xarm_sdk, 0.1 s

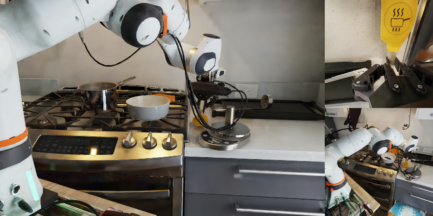R 787 -185 36, 23 16 -96, -34 94 8, 19. Camera -318 -554 414, 85 43 -30, 45 -89 -1
arm.set_servo_cartesian([786.9, -184.6, 36.2, 175.2, 15.7, -161.5])
arm.set_gripper_position(180)

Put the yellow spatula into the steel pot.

arm.set_servo_cartesian([781.7, -190.4, 97.6, 174.9, 15.4, -163.5])
arm.set_gripper_position(0)
